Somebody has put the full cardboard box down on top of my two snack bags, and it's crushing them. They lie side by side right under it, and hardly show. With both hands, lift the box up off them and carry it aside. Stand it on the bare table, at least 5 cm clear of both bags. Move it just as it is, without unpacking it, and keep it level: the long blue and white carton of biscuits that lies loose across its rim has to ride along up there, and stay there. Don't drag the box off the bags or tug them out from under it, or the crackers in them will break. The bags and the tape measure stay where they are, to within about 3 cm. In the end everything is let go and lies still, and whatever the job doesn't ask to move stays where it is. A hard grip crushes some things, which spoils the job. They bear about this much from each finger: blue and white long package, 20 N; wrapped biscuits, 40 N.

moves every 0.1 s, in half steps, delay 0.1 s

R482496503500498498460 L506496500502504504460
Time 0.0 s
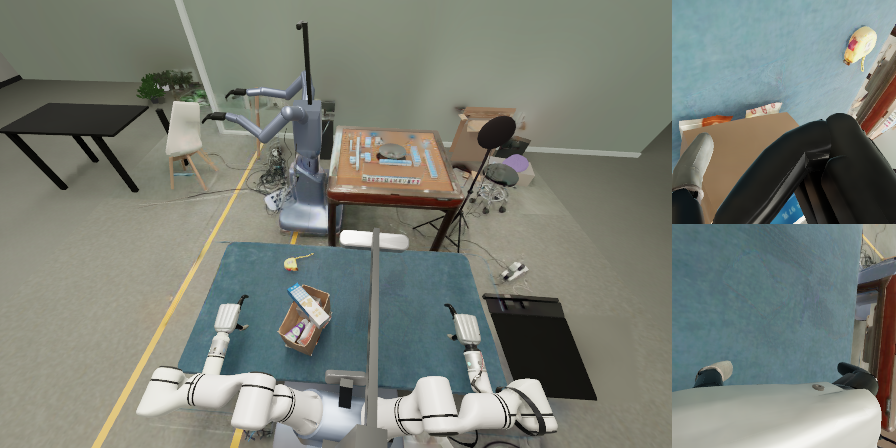C549 R617756351468578553493442581106e627693270 L411759361554569549495445583105e391695283

R464494506500494496460 L512494497504510506460
R427488515498486494462 L522488495509520513462
R401484519497482490477 L530484492511526519478
R375480524497478490491 L538480491513532521492
R369482525495478490500 L539480489516536523500
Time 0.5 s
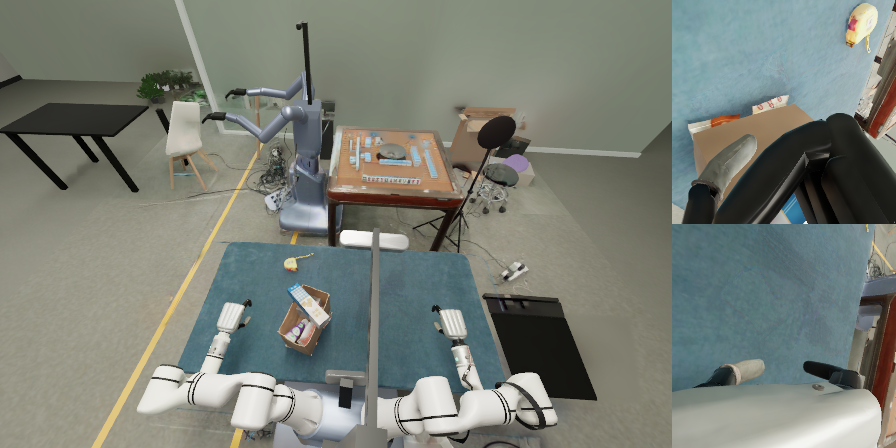C549 R598753355470582549478444580040e627691275 L417755360553572545517439578040e391694285

R363480525495478490500 L541482489516536525500
R365480527495478490500 L541484489516536525500
R361484527495476490500 L542486491516536525500
R361486525495476490500 L542488491516536525500
R359486523495476492500 L541488489516536525500
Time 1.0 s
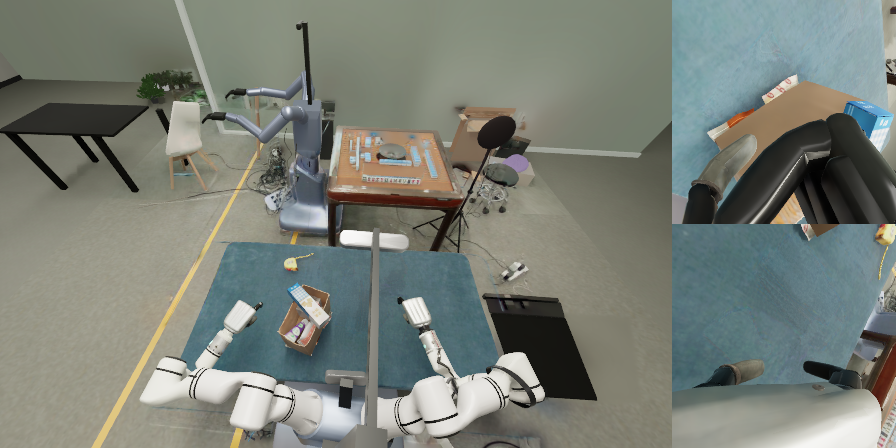C549 R565749361472588539456452576040e623691288 L427752357550577539553437557040e392693290

R359488525495476490500 L541490489516536525500
R357490526497476490500 L541492489514536525500
R357490524497476490500 L541494489514536525500
R359494521495476490500 L539496489516536525500
R357494522495476490500 L541498489516536523500
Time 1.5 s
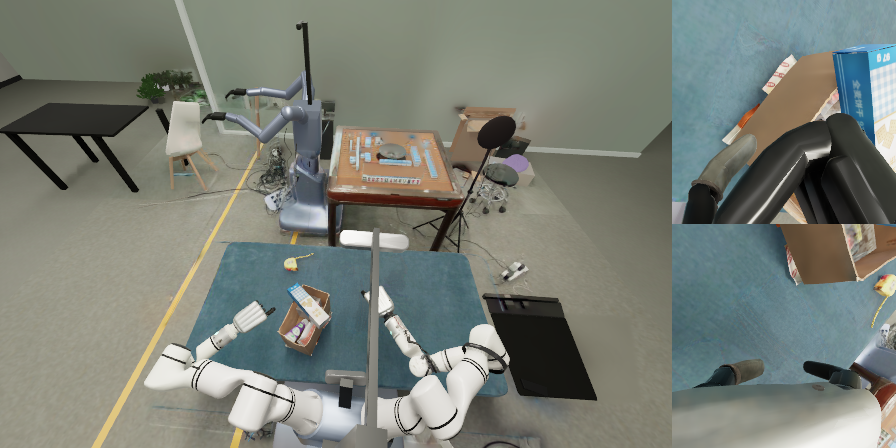C549 R531748368476592531437461567040e611694309 L438750355543583535580447528040e394690297

R363496523495476488500 L539500489514536523500
R365498523497476488500 L539502489514536523500
R387498520497480490500 L532504492513530521500
R403500516497484492500 L526504494511524517500
R435500512500490494500 L518504495507516514500
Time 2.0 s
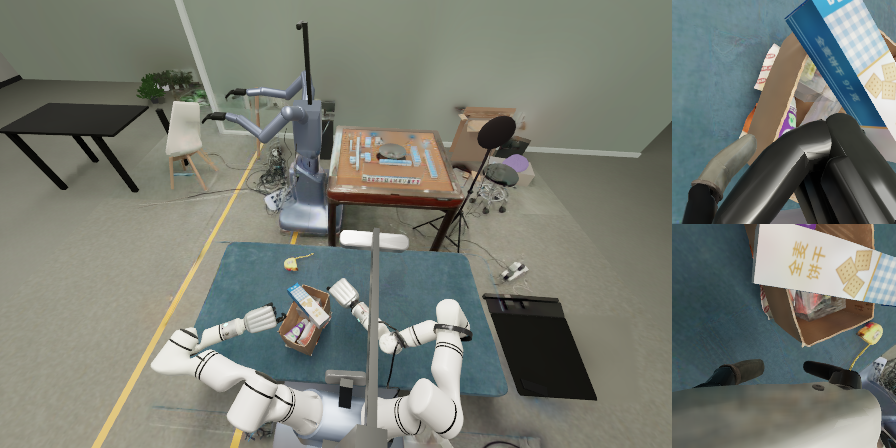C549 R502748374480595524423470556040e592691325 L447750352538586534592461498040e397686304

R454500507500492496500 L512504497505512510500
R478502503 L506502498500506504500
R492500503
hold
hold
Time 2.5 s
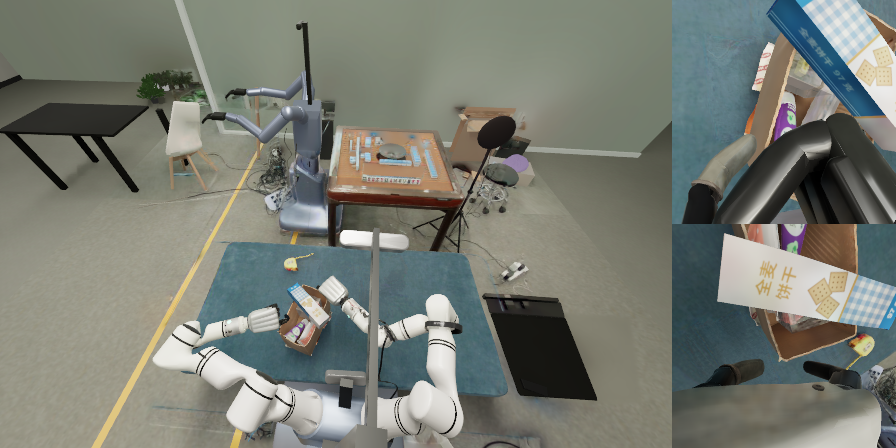C549 R496748375481595523420471553040e585691328 L449750352536587534593464493040e398686306

hold
R498518502 L502518498
R496534502 L506536498
R500558502 L510556495
R500568502 L510566495
R502566500 L508562495
R502556500 L506552498
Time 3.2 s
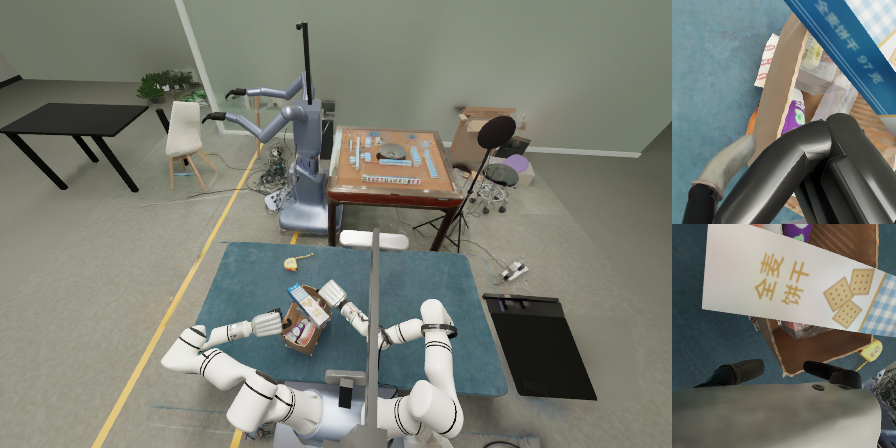C549 R495760375481595523420471553040e584699327 L450763352535587534593465493040e399695307

R504540500 L504536500
R504528500 L504524498
R502514500500502500461 L502512498500500498460
R502508500500502498461 L500506498500500498460
R502504500500500498494 L500502498500500500493
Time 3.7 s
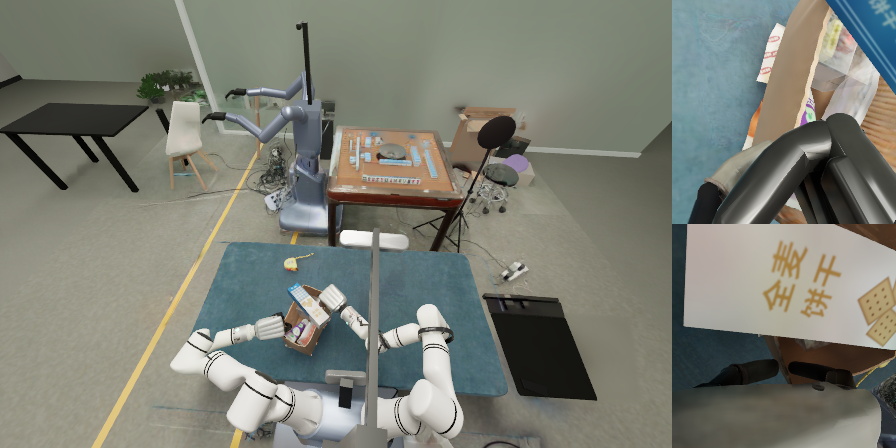C549 R495766376481595524420471553005e583704326 L451769352536587534593465493007e400702307

R502504500
R502504500
R504504500
R504502500
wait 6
R502496506 L498492504
R503488510 L499486508
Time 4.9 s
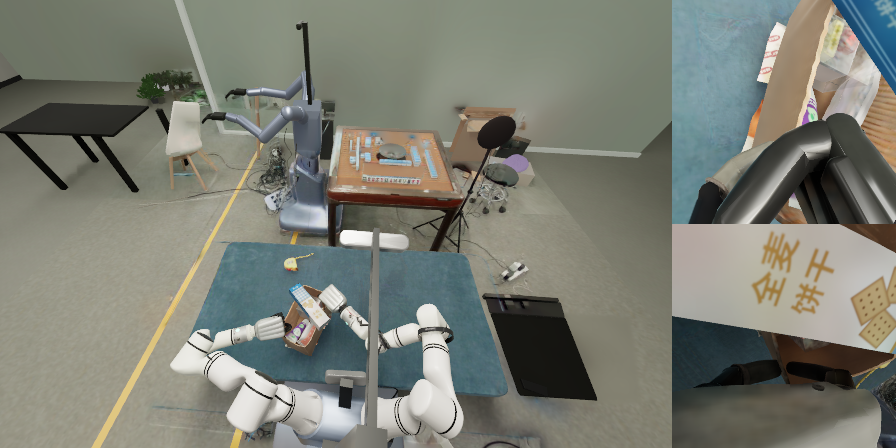C549 R495766375481596523420472553005e583703326 L451769352536587533593464493007e400700307

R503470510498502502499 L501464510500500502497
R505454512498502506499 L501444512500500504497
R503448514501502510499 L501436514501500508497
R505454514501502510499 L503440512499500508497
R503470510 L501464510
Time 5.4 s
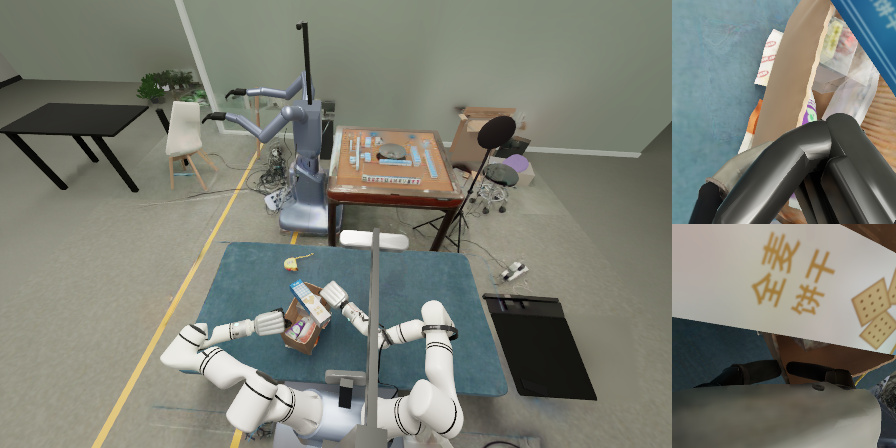C549 R497759377478595520422470555000e586699327 L451757353532590530595468494000e399689308

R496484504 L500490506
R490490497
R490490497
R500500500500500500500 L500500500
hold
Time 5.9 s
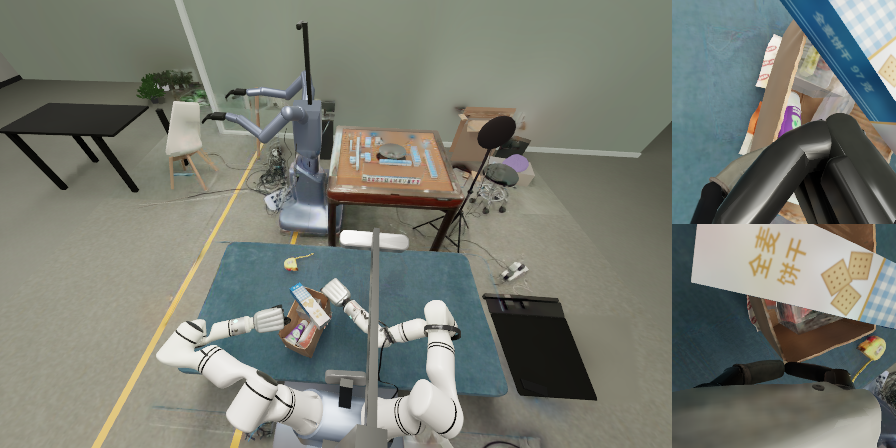C549 R498758377477595520423470556000e587697327 L451756353532590530595469494000e399685308

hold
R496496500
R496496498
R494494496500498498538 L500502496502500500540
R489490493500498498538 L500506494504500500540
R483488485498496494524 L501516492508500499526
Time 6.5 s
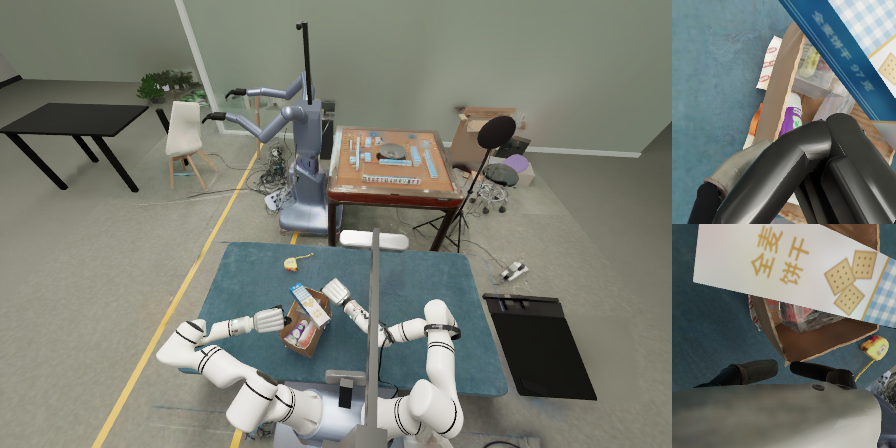C549 R498758377479596520422471556030e586696327 L451757353531589532595469493031e399686308

R479488479495496492506 L501524492512502499506
R481502483497496492500 L502528494510502499500
R487518489497496492500 L502528498510502501500
R496528494498498494500 L502526500508500499500
R498526498 L502526500
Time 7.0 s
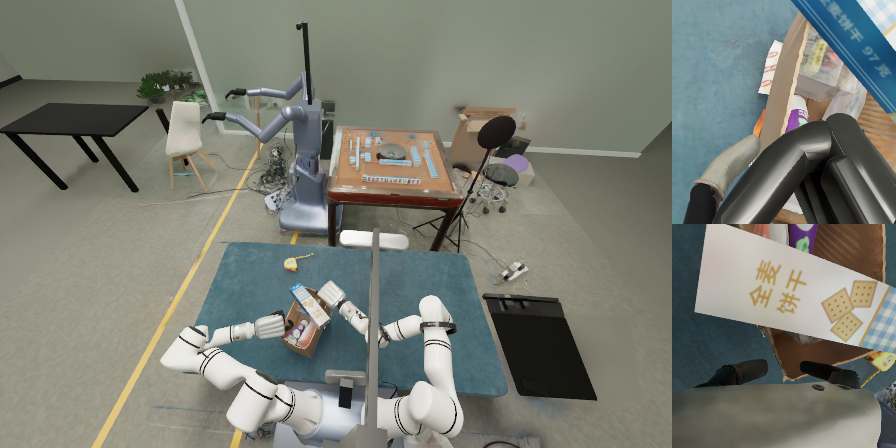C549 R495760374485597517419478554033e582694329 L451764352531586540595471489034e399693307

R500526498 L502522500
R502524498 L502518500
R500520500 L500516500
R500518500 L500514500
R500512498 L500510500
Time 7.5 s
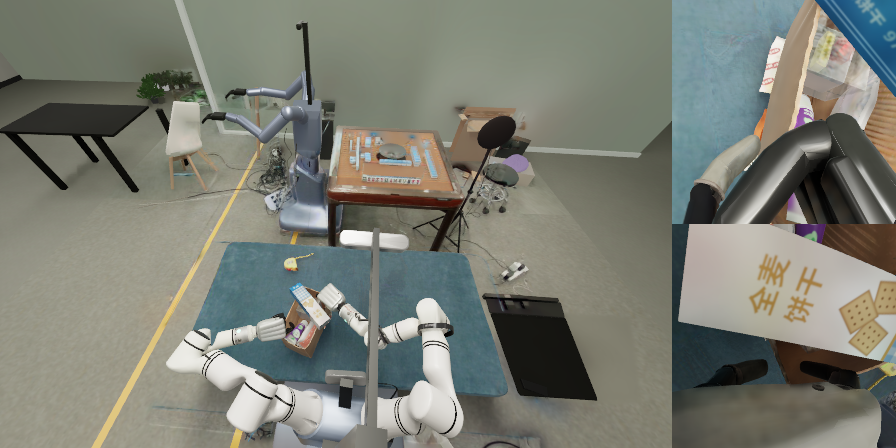C549 R495765374485597517419478554033e581697329 L452768352531586541595471489034e400699307

R500508498 L500506500
R500504500500498500465 L500504500498500500463
R500504500500500500465 L500502500498500500463
R500502500500500500493 L500502500500500500492
hold
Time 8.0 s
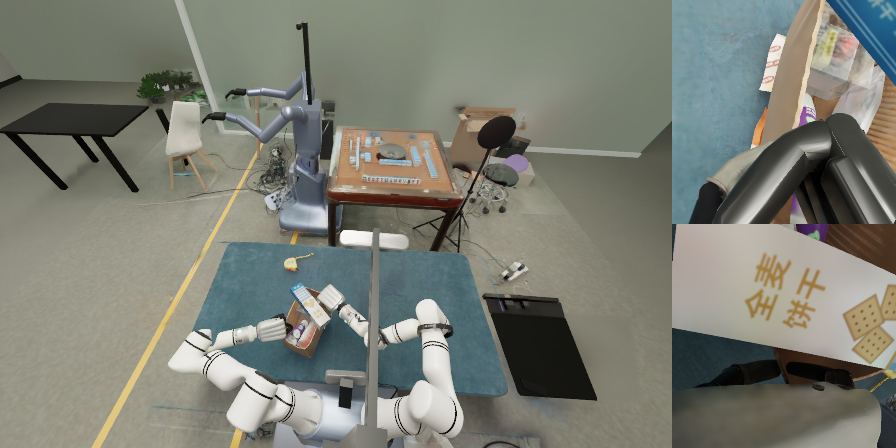C549 R495767374485597517418478554005e581698328 L452769352531586540595471489005e400700307

hold
hold
R500496502 L500496502
R500492504 L500490504
R500484504 L500482506
R500476506 L499476508
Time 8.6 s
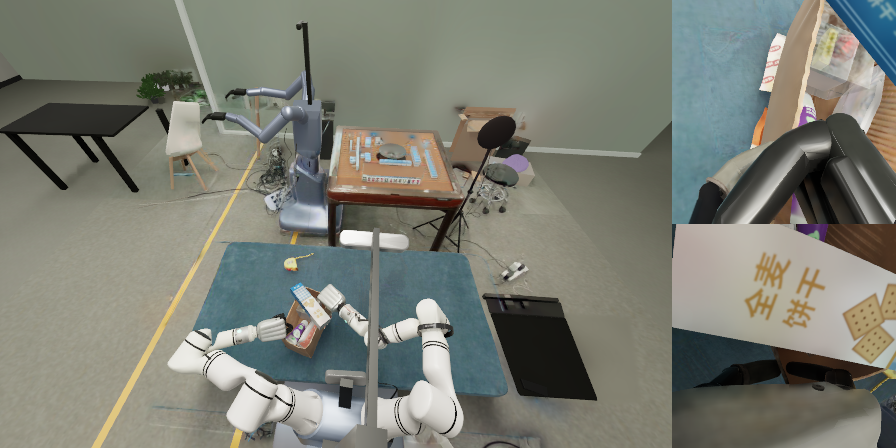C549 R495766374485598516418479554005e581697329 L452768352531586539595471489006e400698308

R500472506 L499472508
R498472506 L498472506
R498480506 L498482506
R500488506 L498490506
R500492506 L500492506
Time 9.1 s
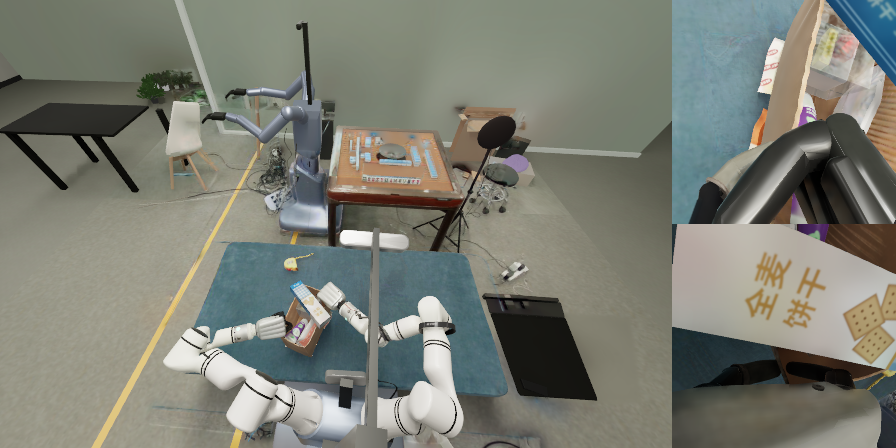C549 R495762374485598515418479554005e582694329 L452765352531587539595471489006e399695308

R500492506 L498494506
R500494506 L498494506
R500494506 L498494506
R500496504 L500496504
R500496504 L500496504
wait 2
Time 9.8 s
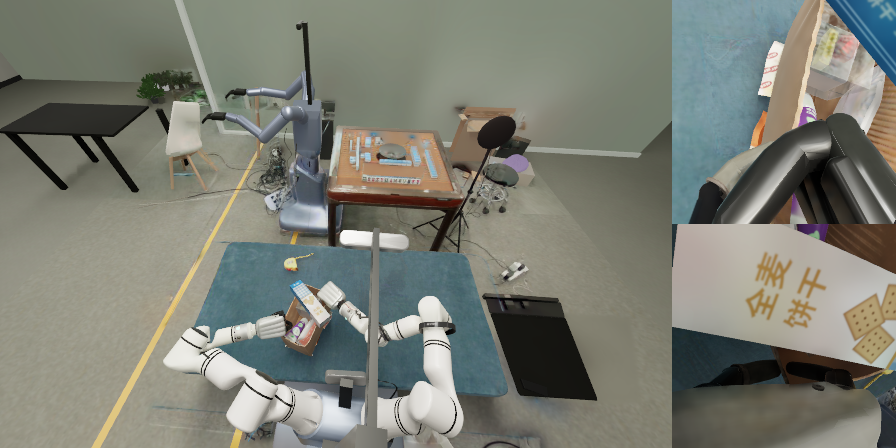C549 R495761375485597516418478554005e582693329 L452764353531586540595471489006e399694308

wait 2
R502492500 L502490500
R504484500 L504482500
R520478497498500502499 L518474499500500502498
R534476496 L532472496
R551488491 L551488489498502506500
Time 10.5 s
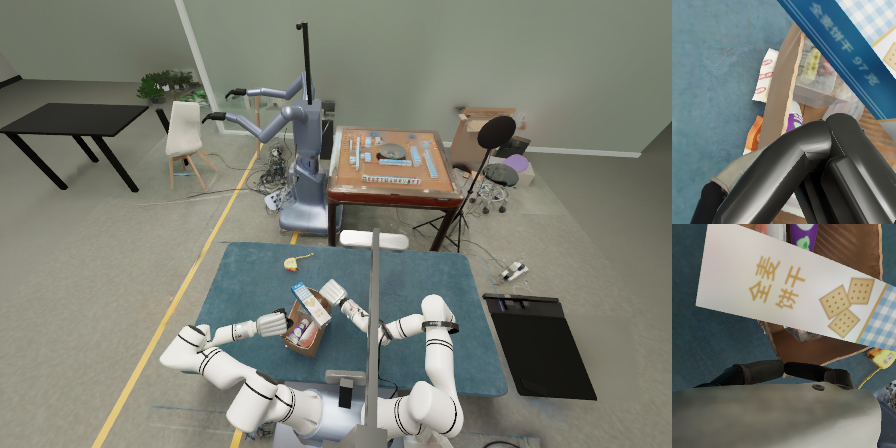C549 R499757375484597517419478555000e587691327 L455758353531586541595470490000e399689308

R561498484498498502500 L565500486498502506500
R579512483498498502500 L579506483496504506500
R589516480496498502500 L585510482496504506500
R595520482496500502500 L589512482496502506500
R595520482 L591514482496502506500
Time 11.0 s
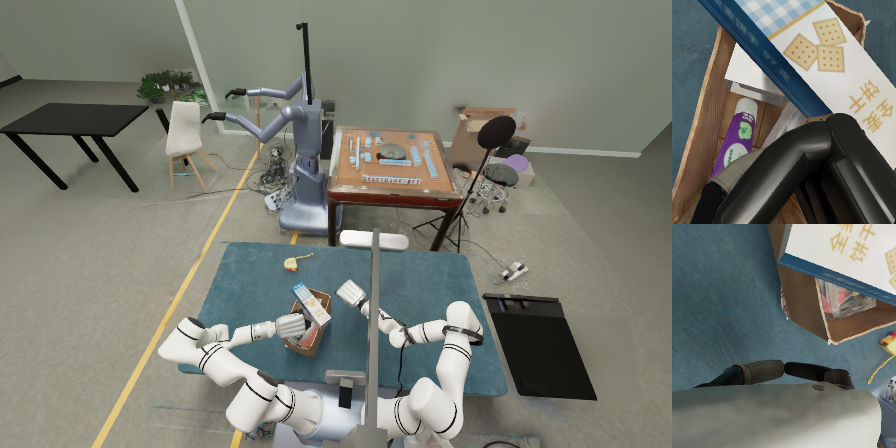C549 R518757373480597516420474554000e603688318 L475758351528587540596473490000e401683311

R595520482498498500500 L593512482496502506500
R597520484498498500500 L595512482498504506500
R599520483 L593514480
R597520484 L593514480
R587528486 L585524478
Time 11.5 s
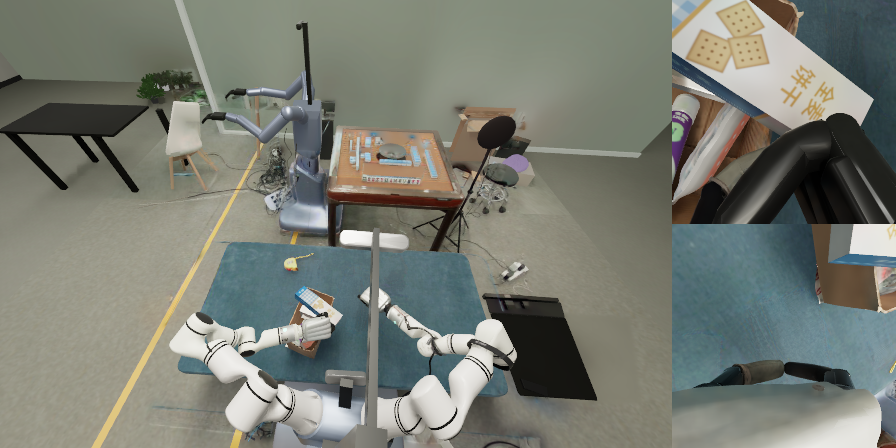C549 R541759370477596515420473554000e617686304 L499759349525588540597477490000e404689316

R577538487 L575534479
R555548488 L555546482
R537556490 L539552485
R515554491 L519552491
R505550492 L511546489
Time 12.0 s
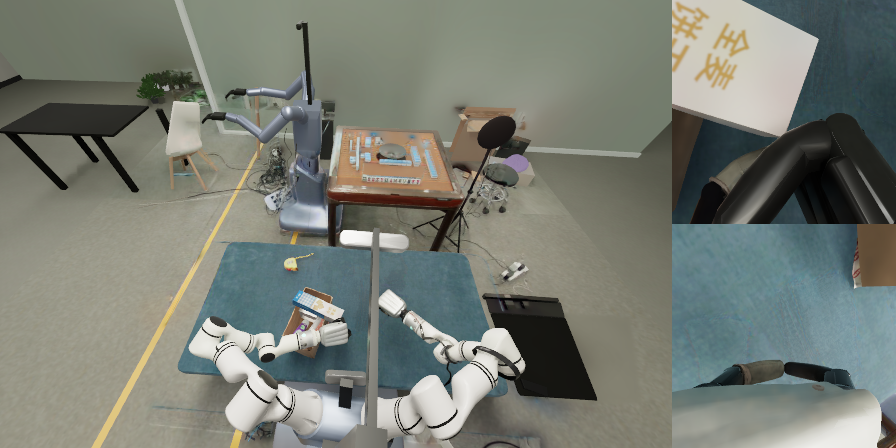C549 R555770368479597516420474554000e619689300 L511769347526588539597476490000e409702319

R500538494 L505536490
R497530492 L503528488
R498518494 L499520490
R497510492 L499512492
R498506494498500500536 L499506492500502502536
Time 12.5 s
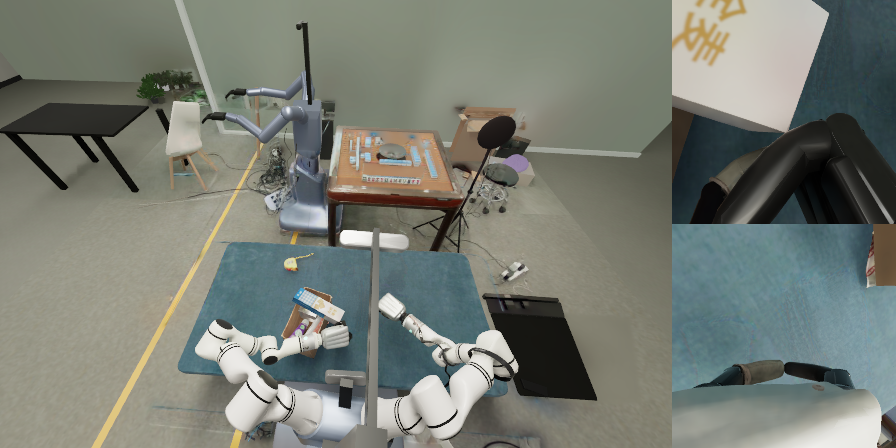C549 R555774368479596516420474554000e618694300 L511774347526588539597476490000e411707319

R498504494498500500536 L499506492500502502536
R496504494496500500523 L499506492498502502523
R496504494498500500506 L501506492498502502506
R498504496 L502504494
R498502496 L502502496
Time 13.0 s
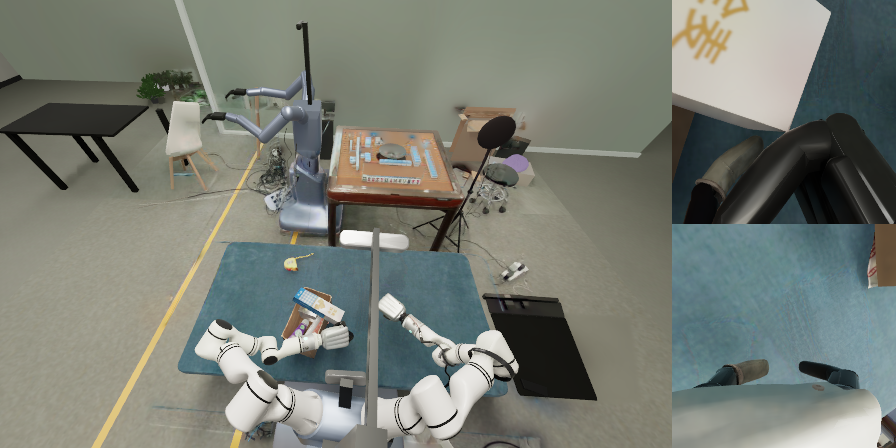C549 R554775368479597515420474554031e618694300 L511774346526589539597477490030e411707319

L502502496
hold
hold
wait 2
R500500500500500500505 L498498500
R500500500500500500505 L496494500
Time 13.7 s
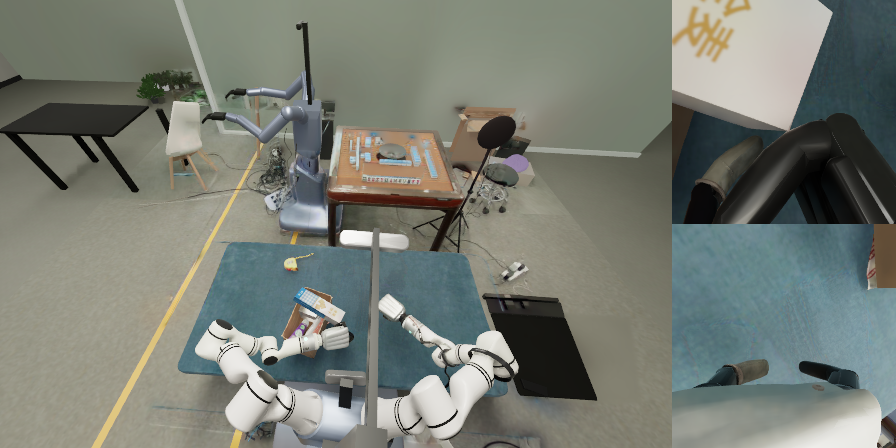C549 R554775368479597515420474554032e619694300 L511774346526589538597477489030e411706319

L494492502
L492490503
L490486505
L490484505
L492486503
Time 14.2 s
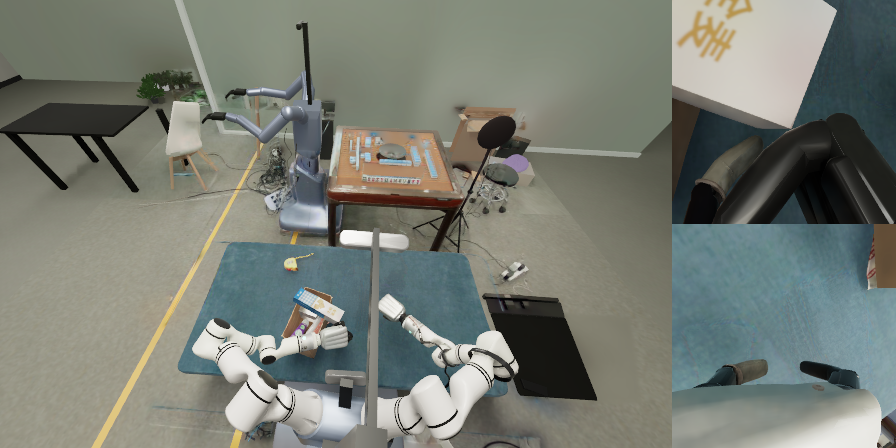C549 R554775368479597515420474554033e619694300 L510772346526589538597477489030e409704319

L494486502
L494480498
L496476494
L496464494502500498507
L496454494502498498507
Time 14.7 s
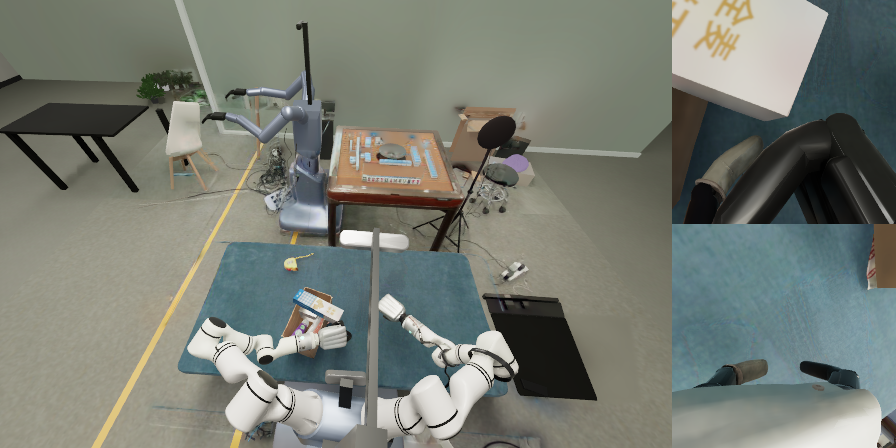C549 R554775368479597515420474554033e619694300 L508767344526589538597477489032e407698317

R491498493500498502500 L487432493502498500505
R483494483 L479420489
R468490468500494502500 L446432504504496500500
R457486457500492504500 L417454512
R449482449502492506500 L399478519
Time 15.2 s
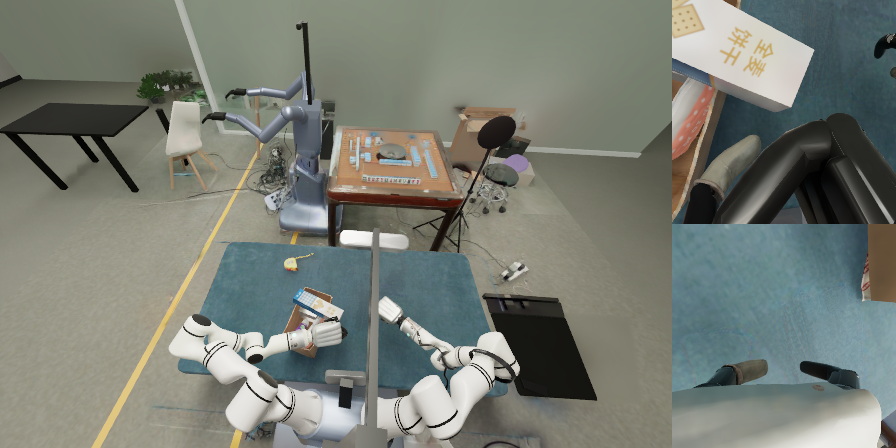C549 R549773362477596515418473551033e619695299 L499751342526589538596475491034e402684313

R444482446502492506500 L395492525506498500500
R442482448501490508500 L395498525
R441484450501490508500 L397496521
R441488464502492504500 L399496521504500500500
R438490478500494506500 L399498521504498500500
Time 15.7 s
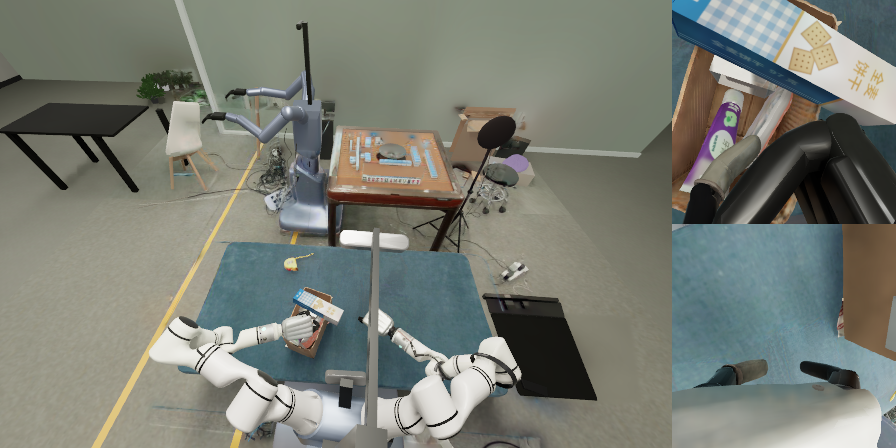C549 R535769350473595516416468543033e619697297 L472751348526588540597475491034e399674307

R448490495500494506500 L411498518
R454492505500494504500 L425496513
R467496510 L449496509
R474498508500496502500 L464498506502500498500
R486498505 L484498503
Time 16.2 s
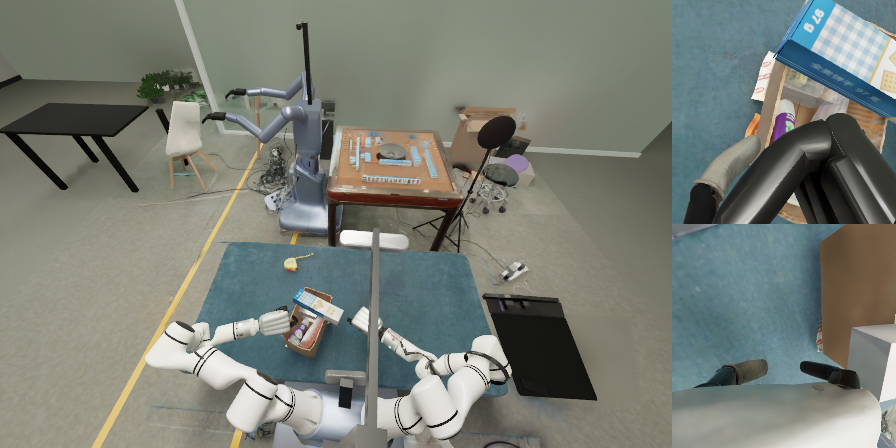C549 R525768350469594515415466540033e617701300 L455750352526587542597475492034e398675305

R494498504 L494498500
hold
hold
hold
R494498502
R488496501
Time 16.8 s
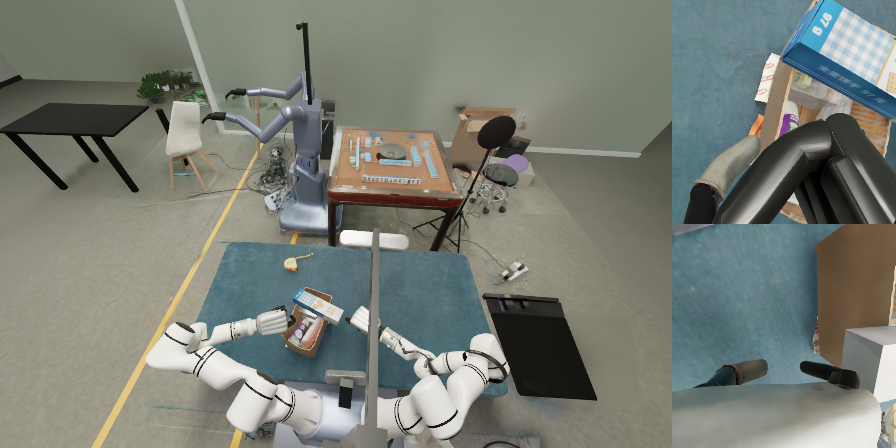C549 R524768351469594515415466540033e616701301 L454750352526587542596475492034e398676304

R484494501
R482492501
R480494503
R478496503
R478496505
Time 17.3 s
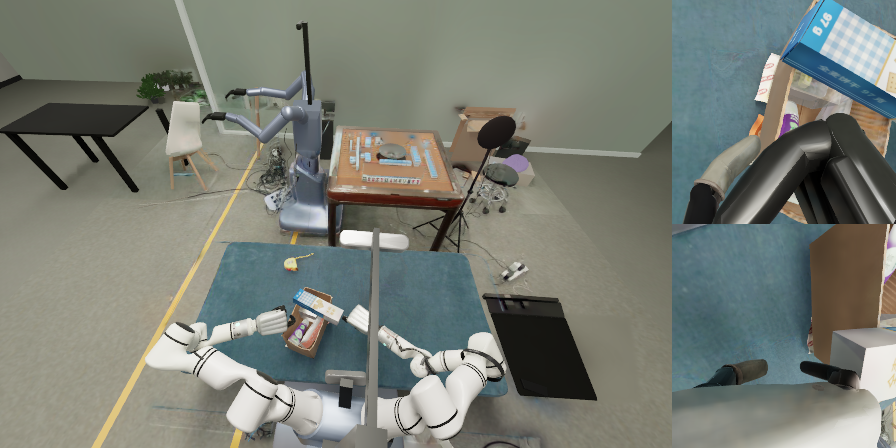C549 R520767352469594515415466540033e615703302 L454750352526587542596475492034e398676304

R480496505
R480498505
R482498507
R486500507
R490500505
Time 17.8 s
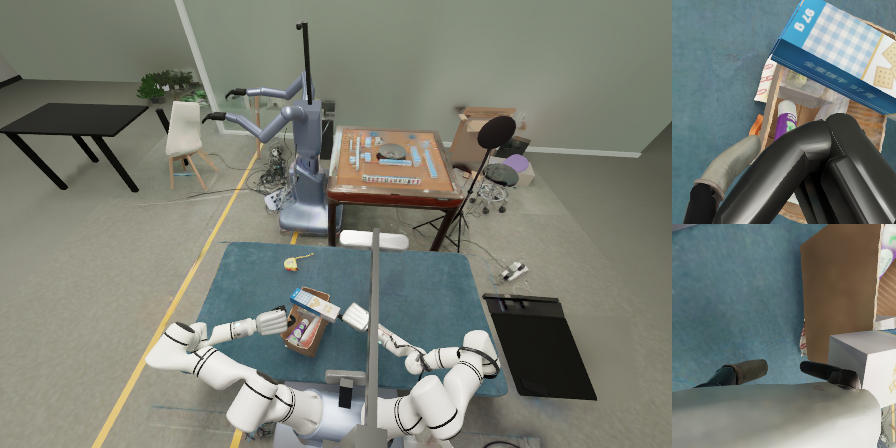C549 R516766354469594515415466540033e613704304 L454750352526587542596475492034e398676304

R506500506
R521498509
R534500526498500500500
R537500538
R521500549500500500500
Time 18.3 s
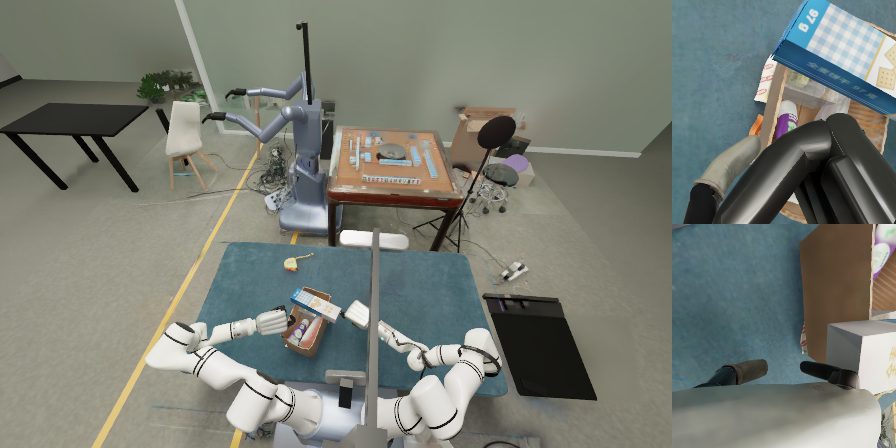C549 R520766358467594512416465541033e613701306 L454750352526587542596475492034e398676304

R503498550498498500500
R481498539498498500500
R464498526498500500500
R463500512
R473498510
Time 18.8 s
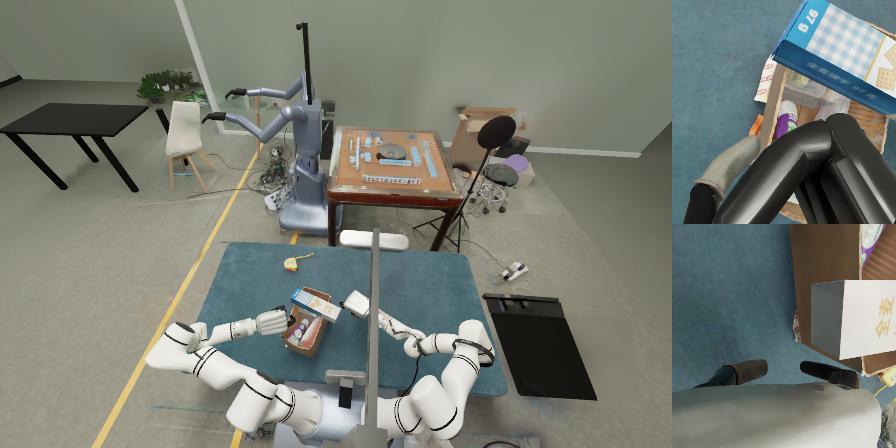C549 R516766366466594510416465542033e609700311 L454750352526587542596475492034e398676304

R484500499
R489500487
R490502475
R490502473498502502500
R488502467498506502500
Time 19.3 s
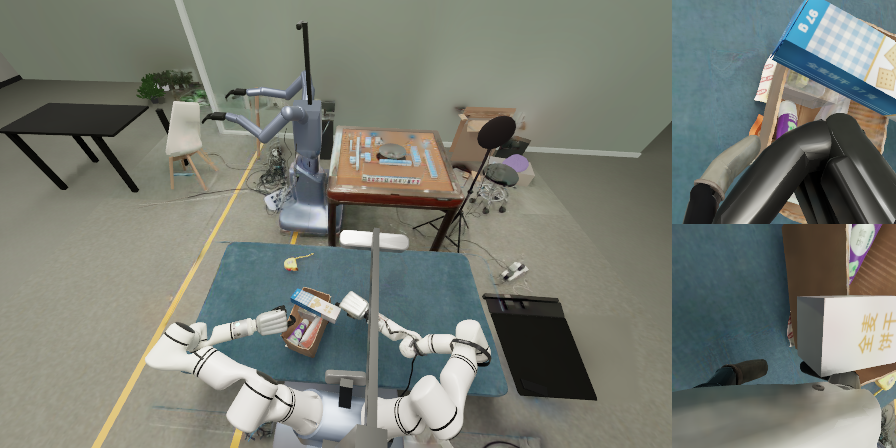C549 R513766364467594511416465542033e608703311 L454750352526587542596475492034e398676304

R485502461498506502500
R481502457496506502500
R481504459496506502500
R479502461496506502500
R482502467498506502500
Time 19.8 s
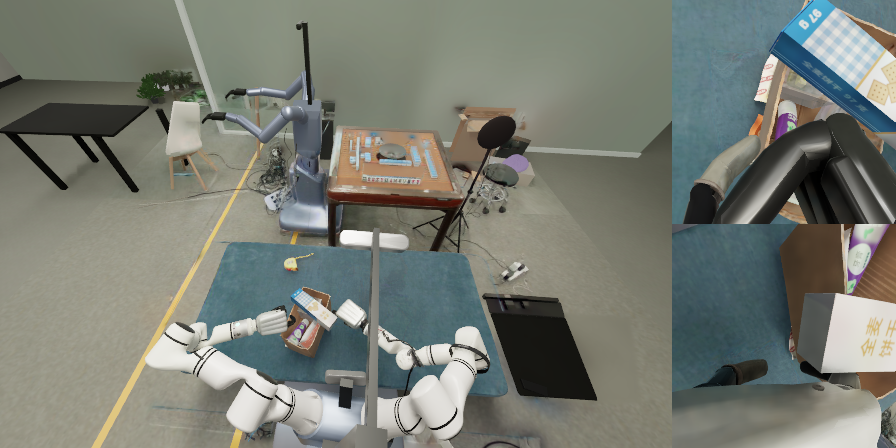C549 R509766355468594513418466546033e608708308 L454750352526587542596475492034e398676304

R484502475
R489502481
R496494498500502498507
R501486510500502496507
R504468532504504494505
